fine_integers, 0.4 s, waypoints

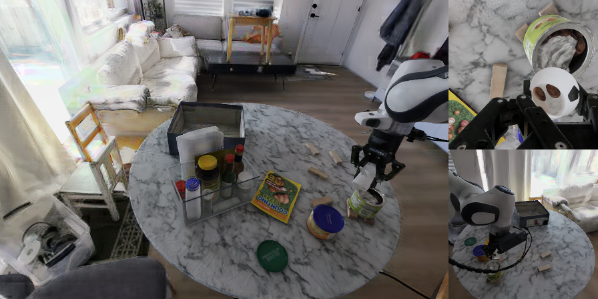R 442 -193 138, -13 18 -97, -97 16 16, 46. Camera 370 452 604, 59 -51 -63, -62 -78 6
44237,-19271,13770,-19998,23775,3511,4636

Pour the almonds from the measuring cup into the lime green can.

41027,-16498,14803,-18856,22212,5401,658
